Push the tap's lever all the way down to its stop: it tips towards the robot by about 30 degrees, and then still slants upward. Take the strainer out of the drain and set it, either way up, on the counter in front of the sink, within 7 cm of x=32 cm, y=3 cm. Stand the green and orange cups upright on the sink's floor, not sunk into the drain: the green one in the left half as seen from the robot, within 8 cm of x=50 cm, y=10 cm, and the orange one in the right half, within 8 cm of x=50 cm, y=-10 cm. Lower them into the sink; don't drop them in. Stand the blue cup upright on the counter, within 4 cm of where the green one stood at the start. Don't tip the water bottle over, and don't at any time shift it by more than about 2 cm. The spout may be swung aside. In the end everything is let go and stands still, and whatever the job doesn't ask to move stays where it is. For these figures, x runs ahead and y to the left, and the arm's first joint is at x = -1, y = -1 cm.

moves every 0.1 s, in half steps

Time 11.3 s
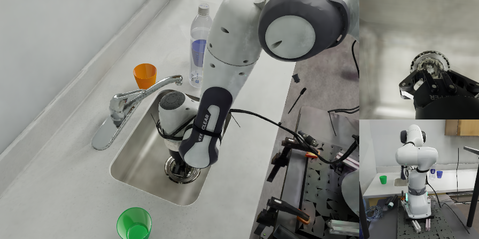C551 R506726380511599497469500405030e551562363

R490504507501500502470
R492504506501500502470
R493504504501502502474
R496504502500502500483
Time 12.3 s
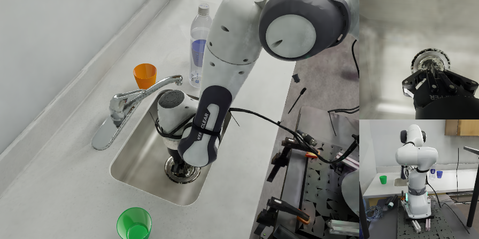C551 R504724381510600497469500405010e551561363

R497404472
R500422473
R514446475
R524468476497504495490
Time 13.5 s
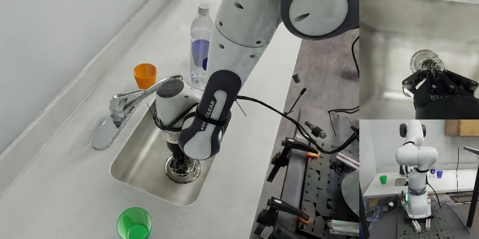C551 R504712377510599497469500405010e555550361

R498506501
R496506502
R496506502
R496506502
R496506502
R496506502
R496506502
R496506502
R495504503
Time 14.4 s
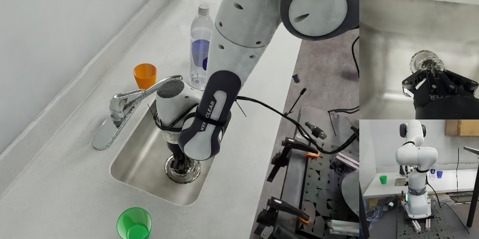C551 R505713377510599496468500405010e555550361

R495504503
R495502503
R495502503
hold
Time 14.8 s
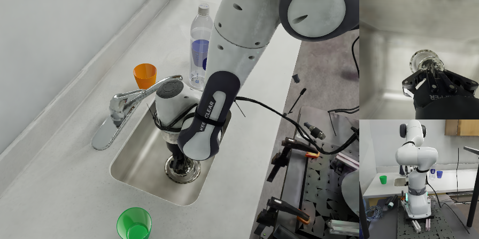C551 R504713377510599496468500405010e555551361

hold
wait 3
R504476491
R505450484
R515402472
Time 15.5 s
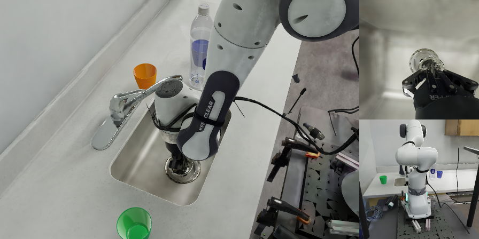C551 R503712377509599496469499405010e555549360

R530356462
R552320457
R570302457
R597304452
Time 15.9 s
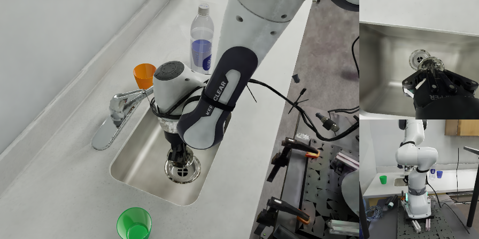C551 R504692372509600496469499405010e565535355

R618314446
R650352434
R673386425
R680438421
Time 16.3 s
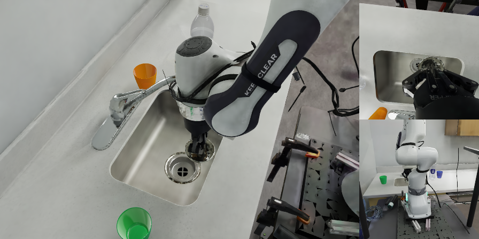C551 R519672363510599495469499405010e582518346

R678476422
R638512440
R601534459505502504490
R561540478505504504490
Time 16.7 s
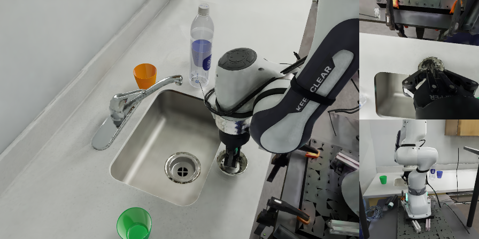C551 R539674354512599495470499405010e591513341

R534540487505504504490
R516534496505504504490
R509528500
R506520499
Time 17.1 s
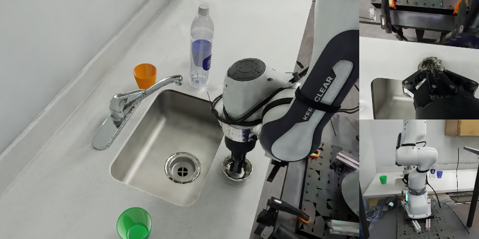C551 R541679354511599495469499405010e588514343

R504512498
R502506499504502503520
R502502499504502503520
R500500500504502503520
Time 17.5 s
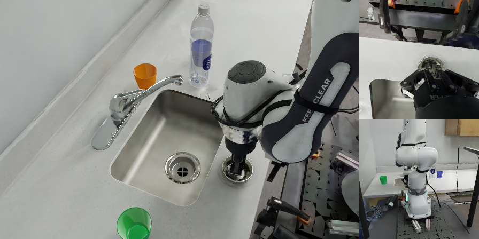C551 R541680353511599496469499405025e587515343

R502500499504502503510
hold
R505502497
R505502497
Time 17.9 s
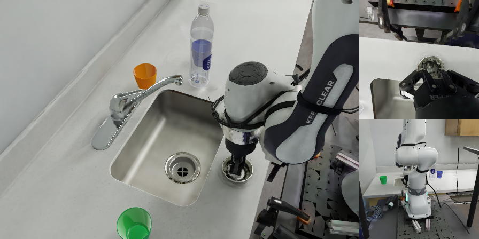C551 R541680353510599497469500405031e587515343

R504500500
hold
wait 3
R495472498
R488446495
